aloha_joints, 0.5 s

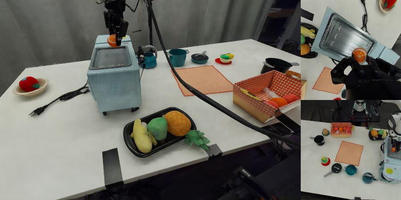R joints 18 49 0 -59 7 119 89, 773 271 252, 14 15 -98, 95 26 17, 46. Camera 139 386 437, 72 -30 -63, -40 -91 -3
[0.308, 0.856, 0.002, -1.037, 0.122, 2.077, 1.552, 0.51]

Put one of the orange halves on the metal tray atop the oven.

[0.298, 0.897, 0.009, -1.023, 0.124, 2.105, 1.539, 0.06]
